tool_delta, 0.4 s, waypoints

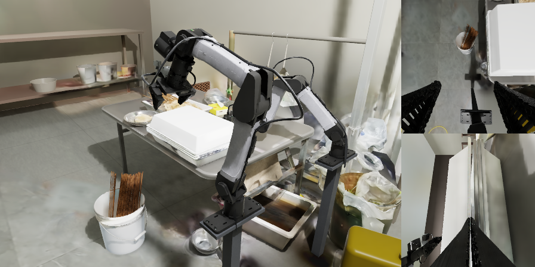R 71 529 1334, -100 0 -3, 0 100 0, 3. L -109 300 931, -33 87 38, 79 3 61, 94. Camera 614, 0 40 92, 100 0 0

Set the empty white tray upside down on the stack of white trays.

R506496494499501501515 L500500500
